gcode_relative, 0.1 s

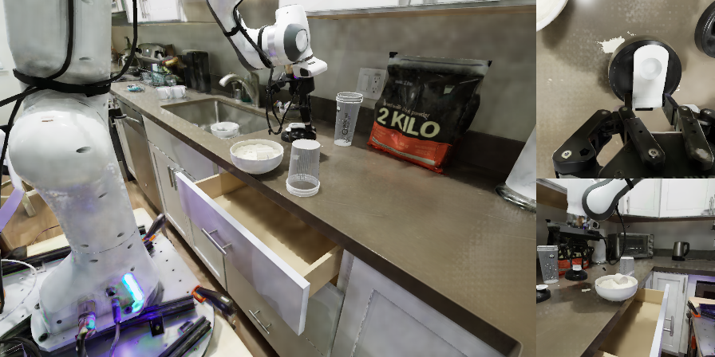R 647 77 108, 23 -10 -97, 76 64 11, 42. Camera -10 -486 380, 56 66 -49, 76 -64 1

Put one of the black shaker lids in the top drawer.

G91 G1 X-17.9 Y-7.3 Z11.4 A1.4 B3.0 C1.1 S1.9
